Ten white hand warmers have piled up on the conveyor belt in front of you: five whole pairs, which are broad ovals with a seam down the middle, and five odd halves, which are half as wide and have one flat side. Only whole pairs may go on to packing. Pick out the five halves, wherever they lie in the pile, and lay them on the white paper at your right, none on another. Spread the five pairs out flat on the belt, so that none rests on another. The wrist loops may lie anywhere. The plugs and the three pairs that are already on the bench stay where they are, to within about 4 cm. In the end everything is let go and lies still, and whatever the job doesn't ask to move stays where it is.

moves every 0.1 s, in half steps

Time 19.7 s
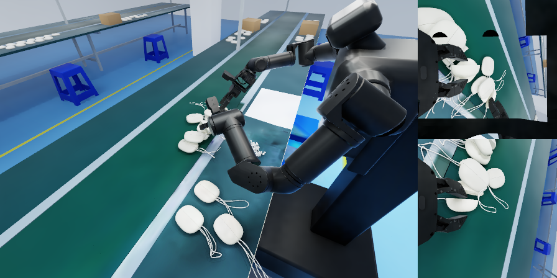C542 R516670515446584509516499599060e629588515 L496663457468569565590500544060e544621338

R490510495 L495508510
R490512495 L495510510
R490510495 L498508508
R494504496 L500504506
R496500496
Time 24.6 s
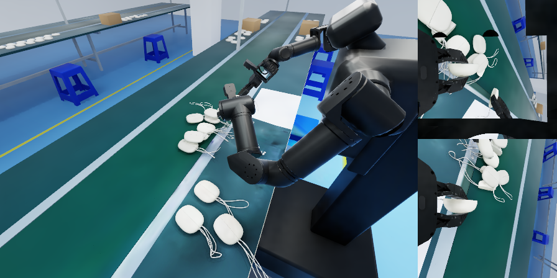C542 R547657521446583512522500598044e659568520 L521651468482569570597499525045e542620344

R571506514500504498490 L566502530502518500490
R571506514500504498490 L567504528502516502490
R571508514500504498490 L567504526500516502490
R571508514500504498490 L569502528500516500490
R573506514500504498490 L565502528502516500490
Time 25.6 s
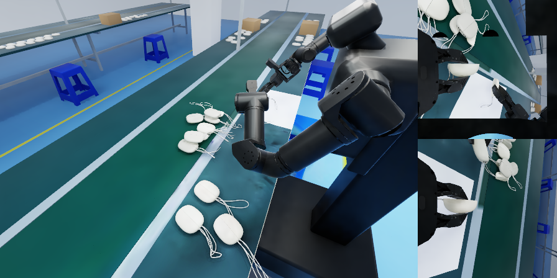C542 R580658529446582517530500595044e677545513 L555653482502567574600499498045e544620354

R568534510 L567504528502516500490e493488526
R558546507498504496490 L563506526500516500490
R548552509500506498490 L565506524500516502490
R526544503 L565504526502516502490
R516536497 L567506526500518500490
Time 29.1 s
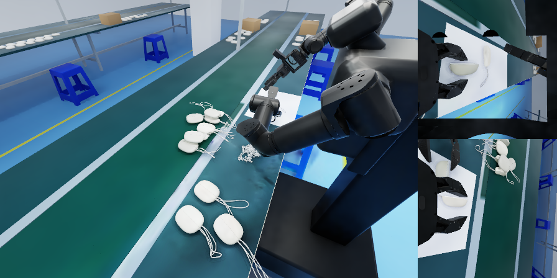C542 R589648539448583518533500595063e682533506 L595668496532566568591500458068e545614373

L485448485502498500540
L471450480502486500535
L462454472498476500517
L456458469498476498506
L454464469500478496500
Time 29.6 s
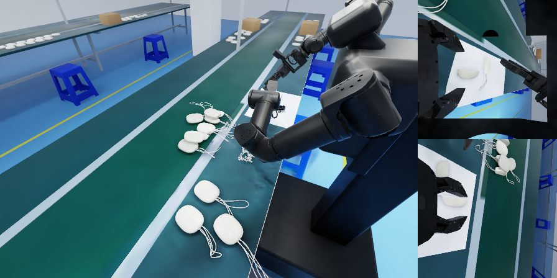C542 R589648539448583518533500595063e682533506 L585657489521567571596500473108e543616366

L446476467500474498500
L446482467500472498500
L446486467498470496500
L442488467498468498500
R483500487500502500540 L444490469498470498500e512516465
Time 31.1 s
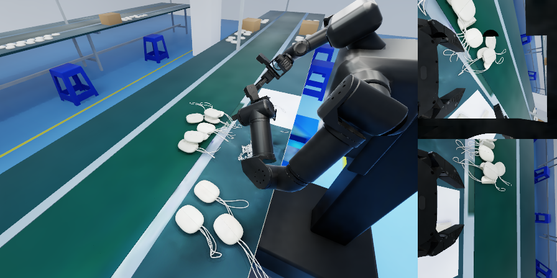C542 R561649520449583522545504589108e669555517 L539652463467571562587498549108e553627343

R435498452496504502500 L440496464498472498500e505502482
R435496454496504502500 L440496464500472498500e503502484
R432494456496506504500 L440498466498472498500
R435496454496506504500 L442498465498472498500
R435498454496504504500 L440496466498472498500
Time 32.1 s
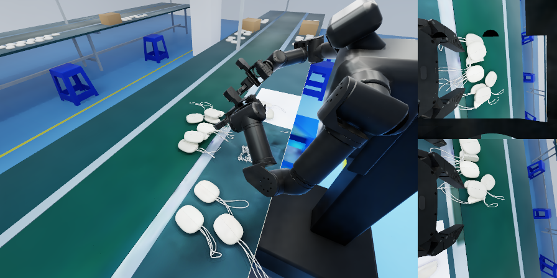C542 R531648499450583524555509583108e640585517 L508650445443574536553499585108e556629341

R439498454496506502500 L442498467498472498500
R462498472 L467500480498484498500
R467498476 L471500484500488498500
R465498478498504502500 L463498480500484500500e490494501
R462498472 L463496480500482500500
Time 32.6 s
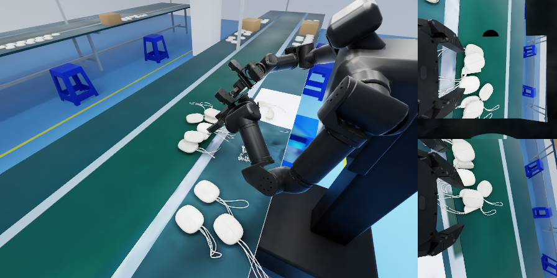C542 R521648492451583524558511581108e629591513 L498650439439575525538500593108e556629343

R475500483 L477498487498490500500
R481498487500502500500 L482498491500492498500
R483498487 L480496491500492500500
R481498485498502502500 L482498491500492500500
R484500491 L484498493500492500500
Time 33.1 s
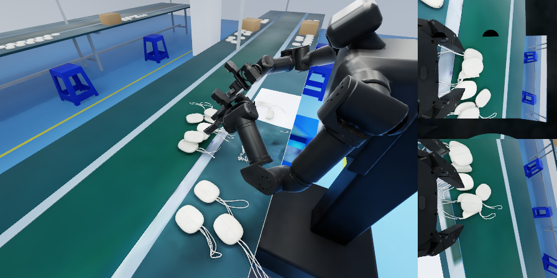C542 R516648489451584524559512580108e623594510 L494650436437575520531500595108e555628343

R486498491e482494499 L484498493500492500500e488494497
R485498489e480492499 L484498493500494500500e484492495
R485498489500502500500 L486500493500496500500
R488498491 L492500496
R494498494 L496500498
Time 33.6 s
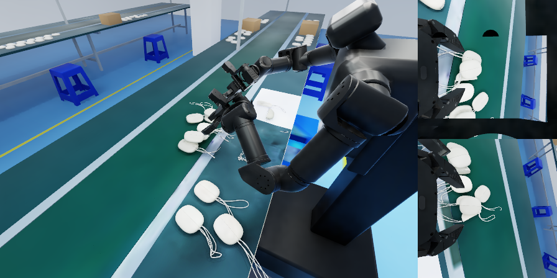C542 R514648487451584525560512579108e620593509 L491650435437575518527500596108e553627343

hold
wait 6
R486518505 L484514503500492500500
R473534510 L470528506502484500500
R467546516502500498500 L463540510502484498500
R465548516 L465546510500486498500
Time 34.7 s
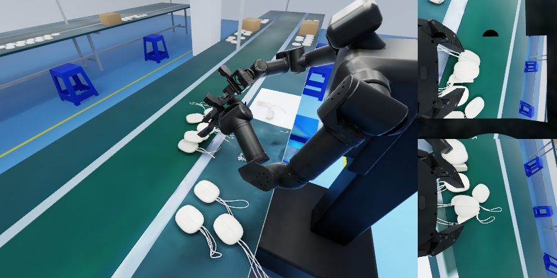C542 R508655489451584525560512579108e616595507 L483656435435575512517498599108e554627347

R479530509 L478528505500490500500
R483528509 L486526507
R479530511 L480528507
R483532511 L480530503e482490499
R490520507 L488518503e482490497
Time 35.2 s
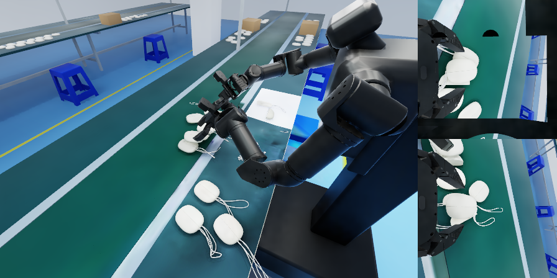C542 R503662491451584525561511579108e613596504 L478662436435575511514498599108e552627348

R492516506 L490514501
R490516505 L492514506
R492516506 L490514501
R494512504 L492510502
R494512504 L494510502
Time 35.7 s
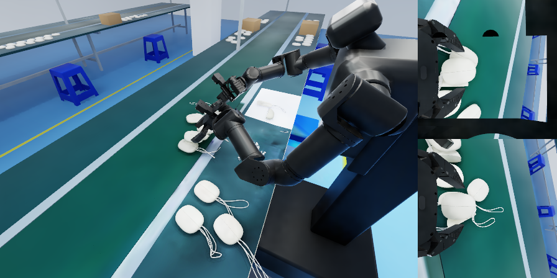C542 R501666492451584525561511579108e611597503 L475665437435575511514498599108e550625348

R492512504 L494512504
R492512504 L494512504
R494510504 L496508504e488492497
R498504502 L500504502e488494495
hold
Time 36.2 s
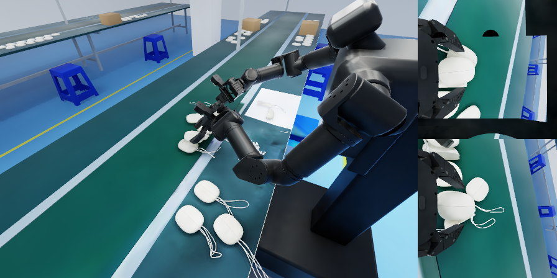C542 R500668493452584525561511579108e610597502 L474667437435575511514498599108e549625348

hold
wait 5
R500504500 L500506502
R500506500 L500512506
R500506500502500500460 L500508504500500500460
R500504498502500500460 L502500504500500500460
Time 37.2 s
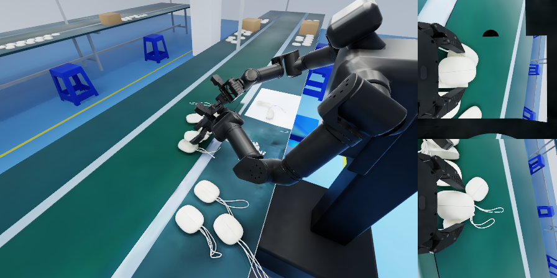C542 R499668493451583526560511579096e610598502 L474669437435575510514498599097e549625349

R502502496500500498460 L500498502500500500460
R502502498500500498460 L500500502500500500460
R502504498498500500460 L500500502500502500460
R502502498500500500460 L500500502500502500460
R502502498500500500460
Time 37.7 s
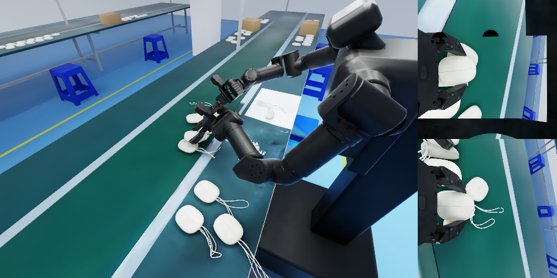C542 R499668493451583526561510579088e610597502 L474668438435575511514498599089e549624349

R502490498 L500486500
R502476500 L500474500
R502454500 L500454500
R502436504 L500438498
R498430504 L500434498
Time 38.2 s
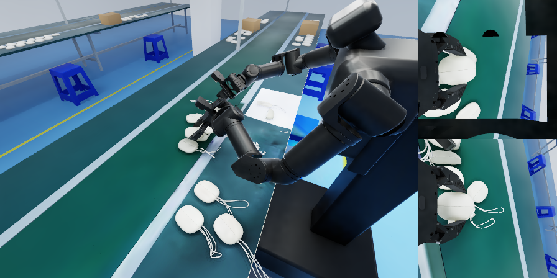C542 R501661492452584526560510579088e610596504 L476660437436576510515499599089e548624349

R500434504 L500436498
R498458506 L498462498
R496480506 L496484502
R498494506 L498496500
R498494506 L498496500
R498494506 L498496500
R498494506 L498496500
R500494504
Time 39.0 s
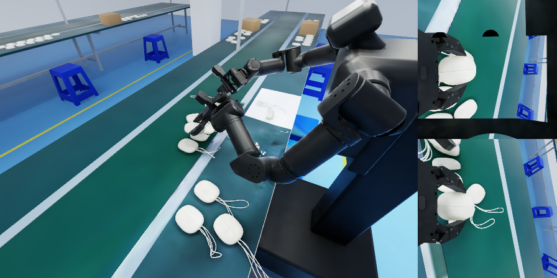C542 R501654492452584526560510579088e611593505 L476654437435575511515499599089e546623349

R500496504
hold
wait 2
L487502479
L474504458498504498490
R501502522 L465506444498504496490
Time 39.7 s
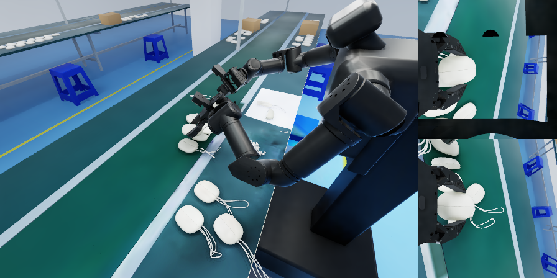C542 R501654492451583526560511579088e611593506 L472654432436576512517499599089e545622344

R503504546504500500490 L463508442498504496490
R506506568506502498490 L465508440498504498490
R506508570506500498490 L466508438498506498490
R508510573508500500490 L465510440498506496490
R510512571508502500490 L463512440498504496490
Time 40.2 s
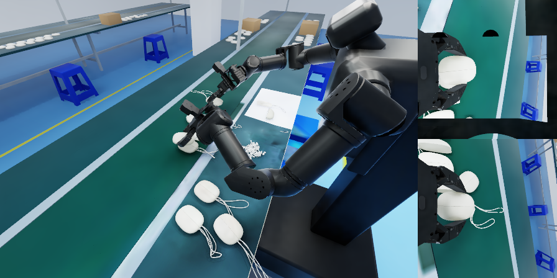C542 R502655509451582530560507580088e614590509 L463655417439578514522499598089e541618332

R510520569508500498490 L465518442498506496490
R506524566508500498490 L465524440496506496490
R508534563506502498490 L469536444496504496490
R507540552504500498490 L475544452498504496490
R508532531 L486532469
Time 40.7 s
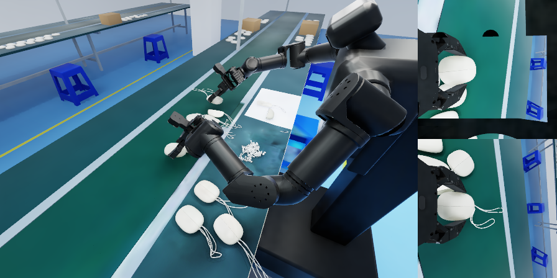C542 R503662523451580534560502580088e616589510 L455662405442580516527500596089e539614323

R507532518504502498490 L491532477498502498490e506506496
R503536514 L495536486e508508500
R503538512 L495538482498502496490
R504530506502498498490 L497530488
R502524502 L497522490
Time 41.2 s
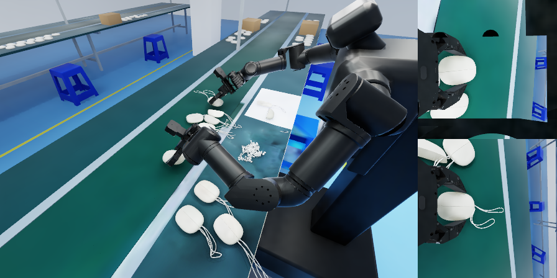C542 R504668528452579537560500580088e616591509 L453669401444581517529500596089e540614322

R500522498 L498520496
R500522496 L500522496
R500520496 L502524496
R500520494 L504522498
R500520496 L504522498
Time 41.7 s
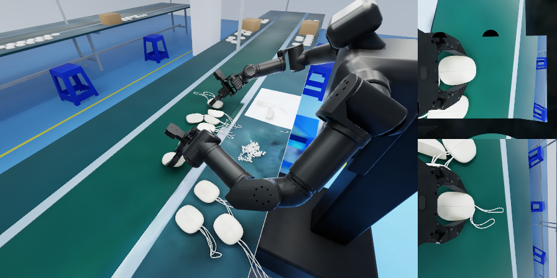C542 R504672529451579537560500580088e615592508 L452672401444581517529500596089e540614321

R500516494 L504516500
R502508494500500500520 L506512502500500498520
R500504494500500500520 L504506502500500498520
R500504496500500500517 L504504502500500500517
R502502498500500500510 L504504500500502500509
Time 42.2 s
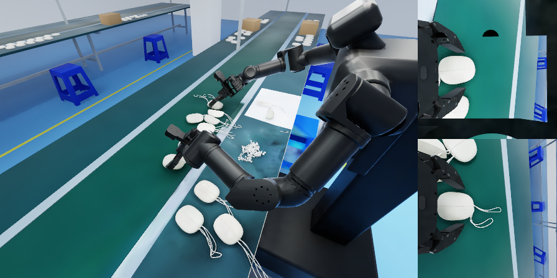C542 R504673528451579537560500580106e615593508 L453673401444581517529500596107e540614322

R500502496 L504506500
R500504496 L504506498
R502504498 L504506498
L504506498
L502504498
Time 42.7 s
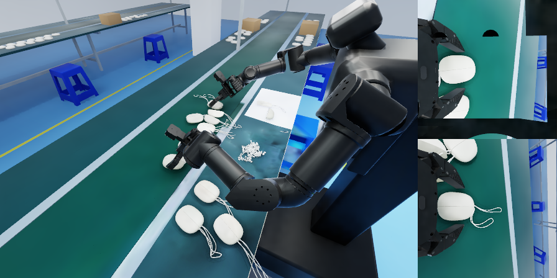C542 R504674528451579537560500580108e616593508 L453673401444581518529500596108e540614321

hold
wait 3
R504482496 L504484498
R508464494 L510468499
R510454493 L510456499
R510450493 L508454498
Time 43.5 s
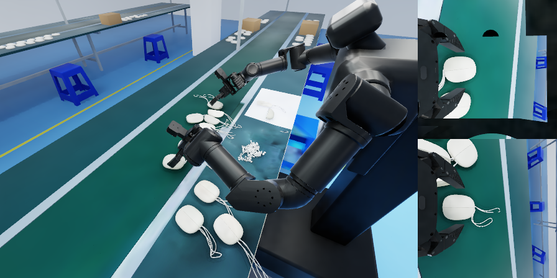C542 R506668525452579537560500580108e618591510 L455668400444581517530501596108e540614320

R509450477498500500460 L512452497
R508452468498500500460 L514450497
R505458456498498500460 L518448493
R507464448498498498466 L522446493
R505472442498498500482 L522446493
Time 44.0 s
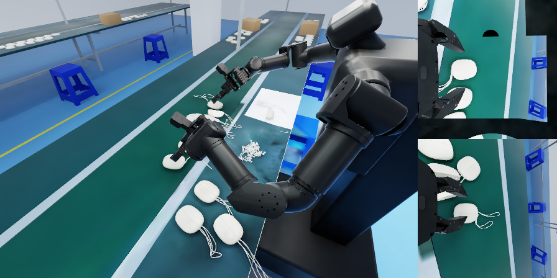C542 R508658515453581535560500580061e619590511 L461656399444581517529500596108e541612316

R499476440498498500491 L522448495
R500484436496498498500 L512470497
R498488432 L502488500
R498490434496498500500
R498494430494496500500
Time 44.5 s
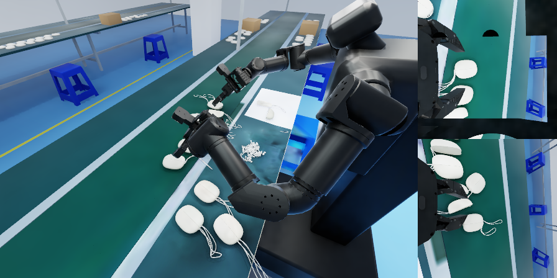C542 R508654499453582533559501581055e616592509 L463651398444581517530500595108e541612315

R498494432
R498496434496498498500
R498498458
R498498464
R500496464
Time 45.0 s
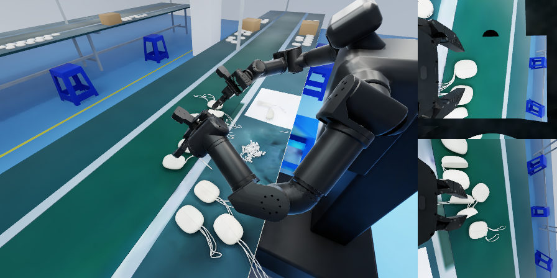C542 R508653487454583531559502581055e612594506 L463651398444581517530500596108e541612315

R499498456
R500500474
R499500480498498498500e490490501
R499498480e490488501
R497494484
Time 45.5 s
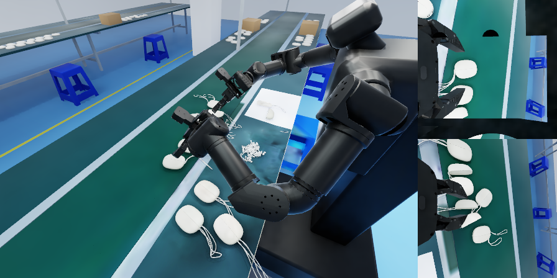C542 R508652480454584530558503581055e609594504 L463651398444581517530500596108e541612315

R499496484
R499498484 Le492490494
R499498484 Le492488494
R499498484
R499500490e494486506 L504502504
